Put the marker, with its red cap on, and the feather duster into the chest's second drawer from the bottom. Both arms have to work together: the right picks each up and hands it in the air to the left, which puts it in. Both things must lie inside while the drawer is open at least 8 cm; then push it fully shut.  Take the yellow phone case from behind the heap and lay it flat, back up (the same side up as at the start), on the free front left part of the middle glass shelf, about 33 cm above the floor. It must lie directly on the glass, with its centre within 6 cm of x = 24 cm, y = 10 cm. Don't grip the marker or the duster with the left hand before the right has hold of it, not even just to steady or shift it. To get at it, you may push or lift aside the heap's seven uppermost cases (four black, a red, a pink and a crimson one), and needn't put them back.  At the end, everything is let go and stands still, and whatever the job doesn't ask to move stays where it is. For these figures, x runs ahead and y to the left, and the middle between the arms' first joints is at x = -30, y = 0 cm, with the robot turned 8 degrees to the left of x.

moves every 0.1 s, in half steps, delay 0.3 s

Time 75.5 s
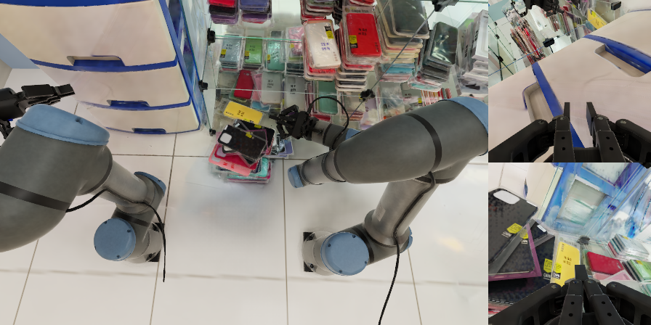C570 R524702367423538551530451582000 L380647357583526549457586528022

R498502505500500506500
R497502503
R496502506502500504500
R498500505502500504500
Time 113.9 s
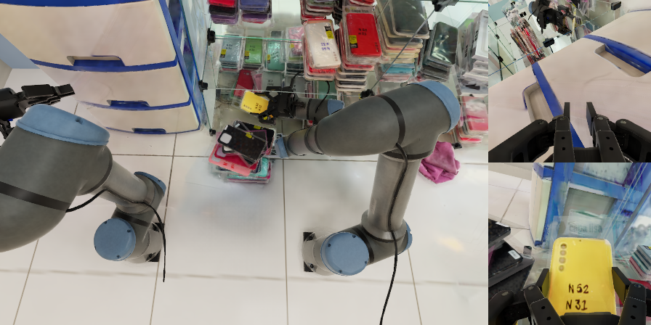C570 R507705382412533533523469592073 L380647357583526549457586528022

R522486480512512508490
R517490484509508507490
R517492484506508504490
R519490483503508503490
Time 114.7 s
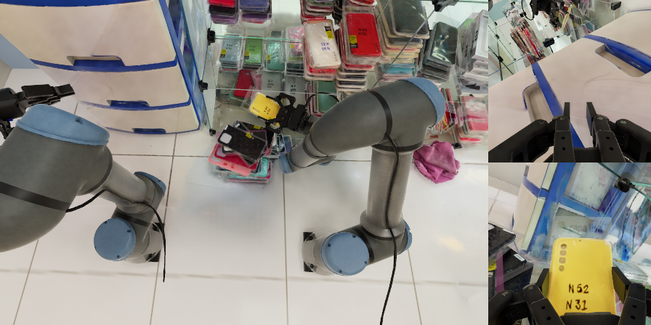C570 R515699376414515549538456581073 L380647357583526549457586528022

R515488485497508499490
R523486482495512498490
R523486482495512498490
R518488486497508499490
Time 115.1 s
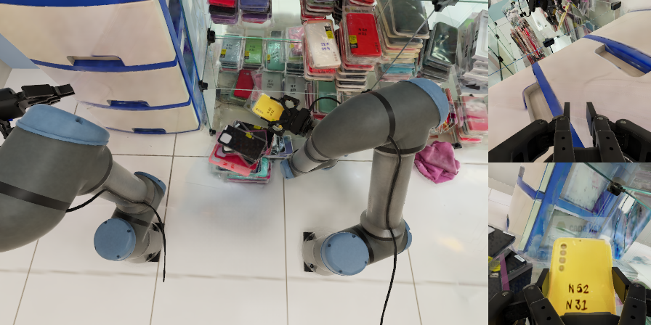C570 R518696373417514554544455578073 L380647357583526549457586528022

R524480475490514498490
R533470465483520496490
R534460453474526494490
R526458454472526495490
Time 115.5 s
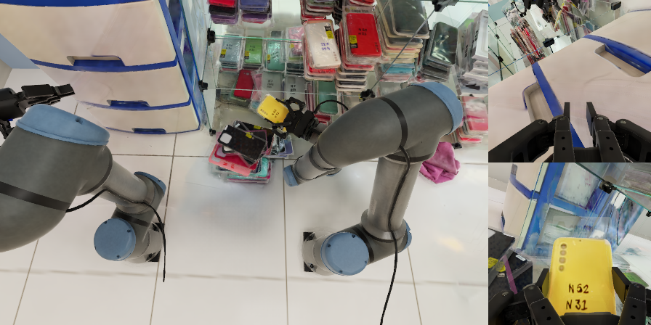C570 R522694370421517559548456576073 L380647357583526549457586528022

R510454452470526495490
R499452451470526495490
R482448451470526495490
R473448451471526497490
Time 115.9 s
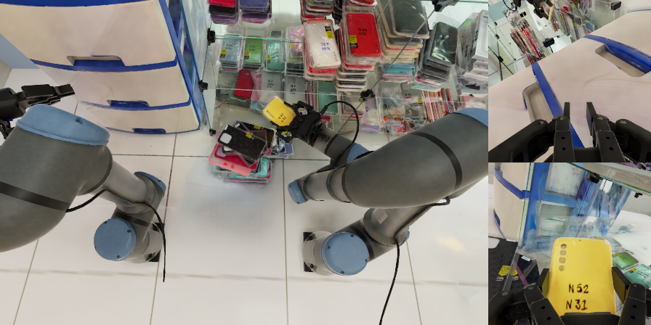C570 R527687362432530567559467574073 L380647357583526549457586528022

R461444454471528499490
R454442457472528501490
R445436462474530500490
R443436468475530502490
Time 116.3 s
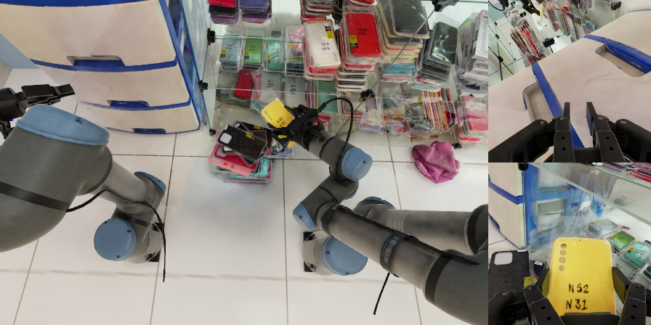C570 R524678353445545571570479568073 L380647357583526549457586528022

R438432476477532501490
R437430483478534500490
R434424493480536498490
R432422498481536497490
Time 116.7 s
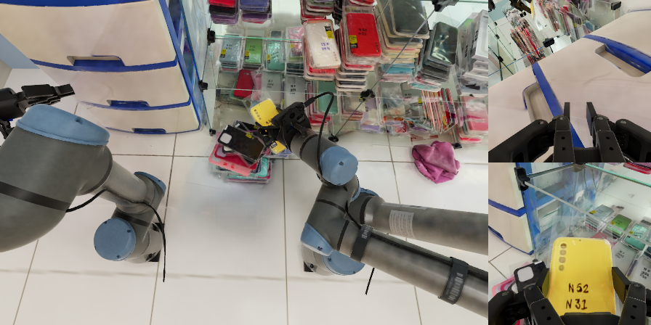C570 R514666347459557571582490556073 L380647357583526549457586528022

R430416508482534493490
R429414512480532489490
R455444512485520491490
R480478504494508496490
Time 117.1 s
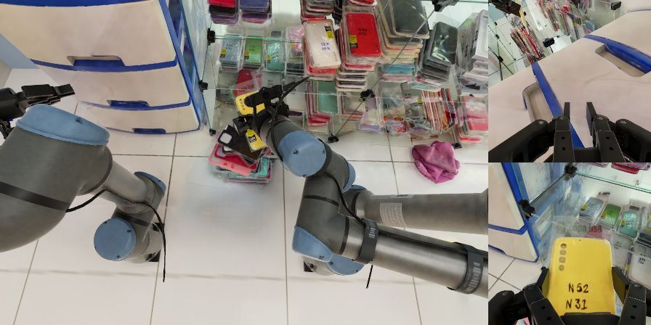C570 R502652346475566571593494537073 L380647357583526549457586528022

R502504499
hold
hold
hold
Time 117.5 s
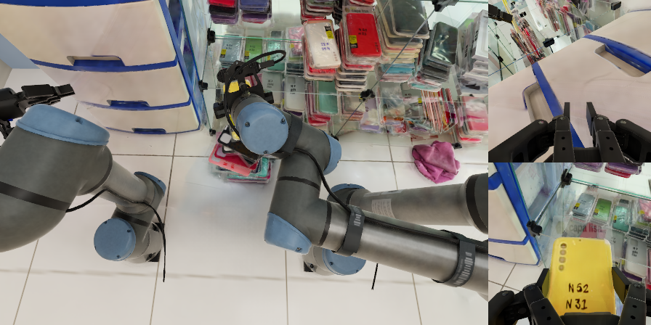C570 R495643347486572568596493527073 L380647357583526549457586528022

hold
R496502510498502501490
R487502540496508500490
R477506585492516501490
R474518630488524503490
R480534665487528505490
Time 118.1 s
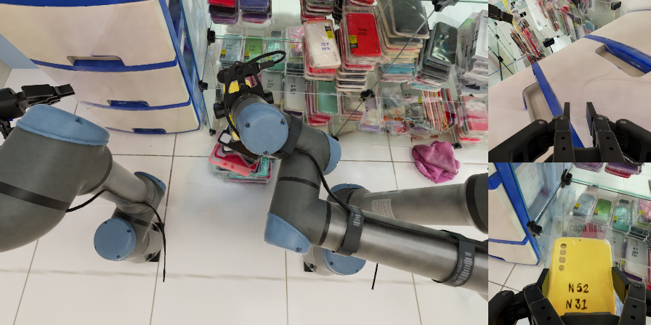C570 R495643347486572568596493527073 L380647357583526549457586528022

R492548683485528506490
R508556683488526507490
R519556659490520506490
R517542608495514504490
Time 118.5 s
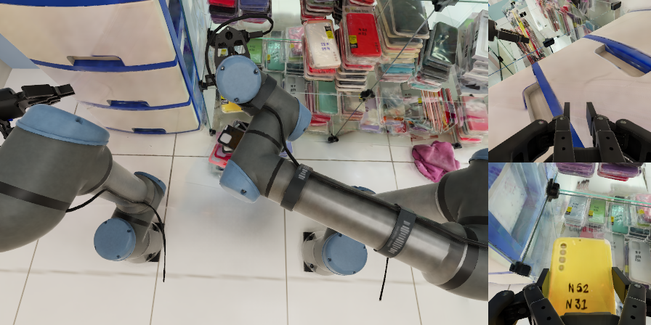C570 R491647372495577564599496512073 L380647357583526549457586528022

R510520550498506501490
R501504513
hold
hold
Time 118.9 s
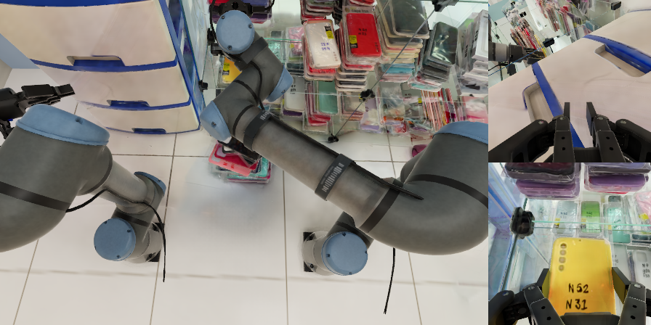C570 R493656398500580560600500501073 L380647357583526549457586528022

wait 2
R500502500
R500504500
R500504500
R500504500
R500504500
R500506500
R500506500
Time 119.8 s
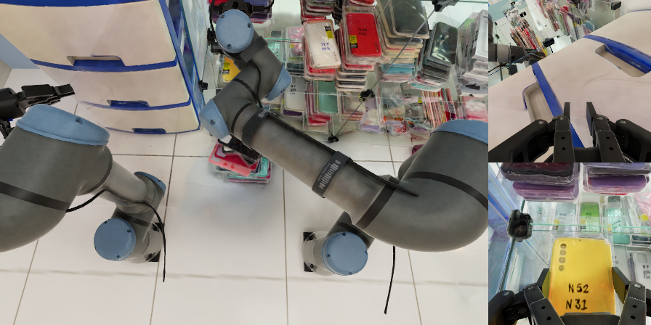C570 R494657399500580560600500500073 L380647357583526549457586528022

R500504500
R500504500
hold
R500504500
R500504500
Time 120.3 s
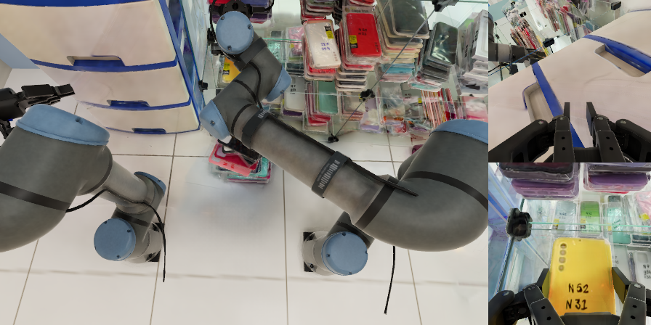C570 R494658399500580560600500500073 L380647357583526549457586528022

R500504500
R500504500
R500504500
R500504500
R500504500
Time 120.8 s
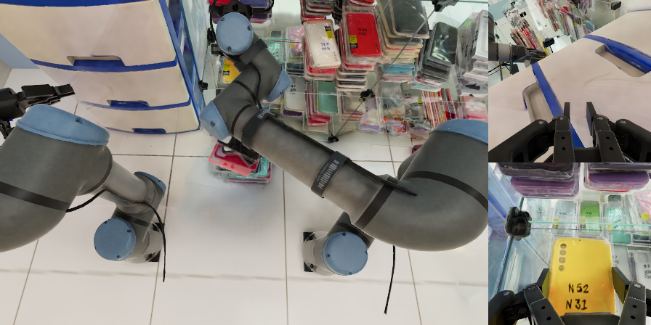C570 R494658399500580560600500500073 L380647357583526549457586528022

R500504500
R500504500
R500504500
R500506500
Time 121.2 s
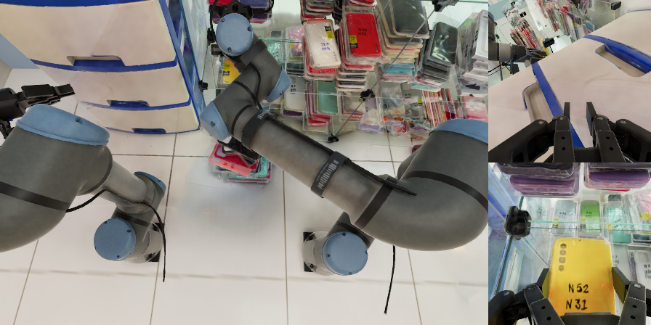C570 R494659399500580560600500500073 L380647357583526549457586528022

R500500500
hold
R500498500
hold
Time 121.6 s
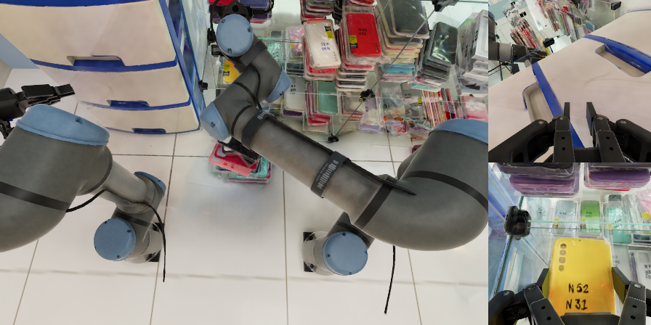C570 R493659399500580560600500500073 L380647357583526549457586528022

hold
hold
hold
R500500500500500500515
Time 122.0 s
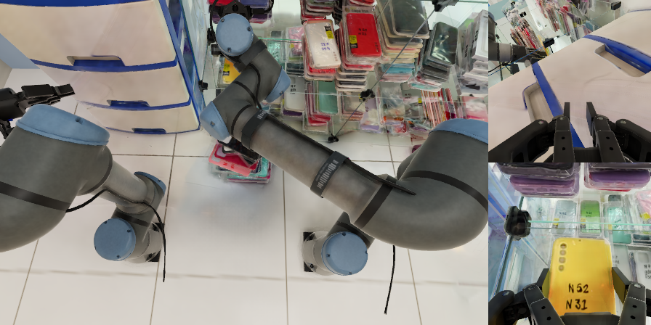C570 R493659399500580560600500500073 L380647357583526549457586528022

R500498500500500500515
R500498500500500500515
R500498500500500500510
R501490491
R500480485
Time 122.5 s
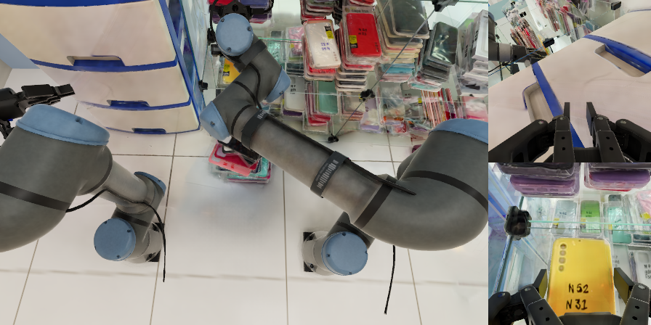C570 R493659399500580560600500500083 L380647357583526549457586528022

R501458456
R501446435
R501440415
R500446413
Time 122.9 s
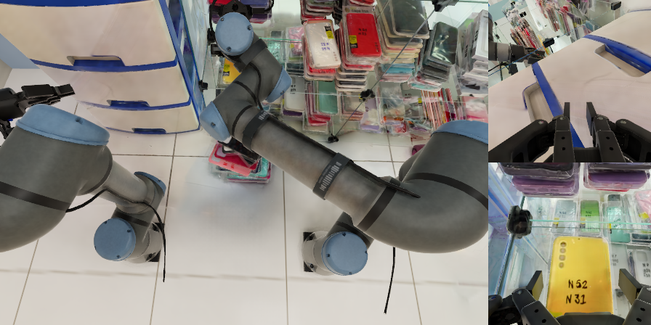C570 R493657398500580560600500500087 L380647357583526549457586528022

R500460433
R500472454
R501488482
R501494491
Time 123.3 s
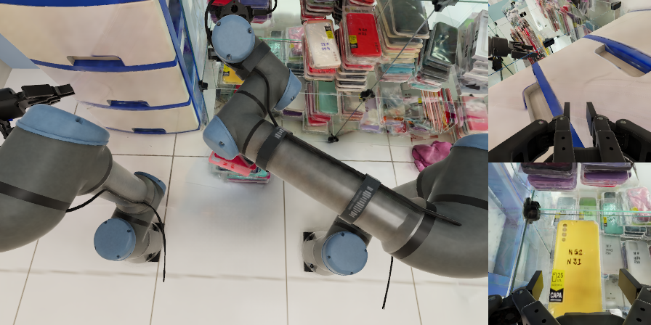C570 R493647383500580560600500500087 L380647357583526549457586528022

hold
hold
hold
hold
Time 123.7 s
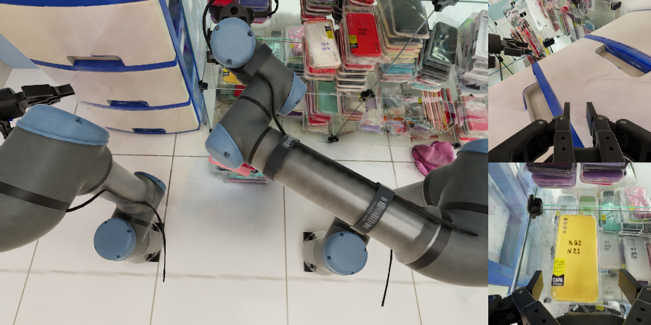C570 R493644379500580560600500500087 L380647357583526549457586528022

hold
hold
hold
hold
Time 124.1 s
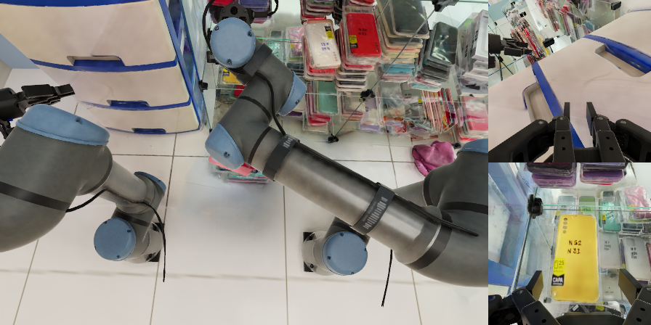C570 R493644379500580560600500500087 L380647357583526549457586528022

hold
hold
hold
hold
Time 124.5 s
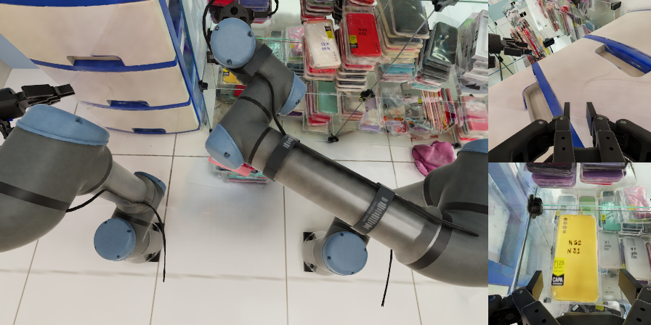C570 R494644379500580560600500500087 L380647357583526549457586528022

done
